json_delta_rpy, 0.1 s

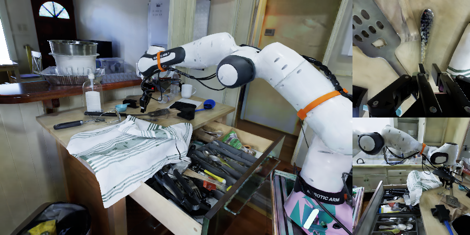R 789 -254 59, 20 3 -98, -19 98 -1, 20. Camera 242 649 442, 34 -87 -37, -92 -38 6

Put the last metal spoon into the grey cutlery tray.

{"arm": {"position": {"x": 0.7, "y": 0.2, "z": -4.9}}}
